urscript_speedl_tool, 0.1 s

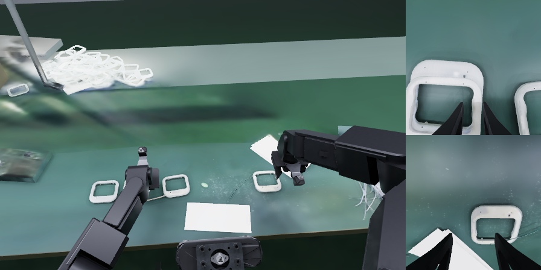R 267 775 609, 0 100 0, -100 0 -8, 49. L -205 832 626, -5 87 49, 100 1 8, 23. Camera 858, -1 69 72, 100 1 0

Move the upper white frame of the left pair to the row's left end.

speedl(in_tool([0.000, 0.000, 0.000, 0.00, 0.00, 0.00]), a=5) # right
rq_move(129) # right
speedl(in_tool([-0.007, 0.001, 0.001, -0.10, -0.01, 0.02]), a=5) # left
rq_move(205) # left
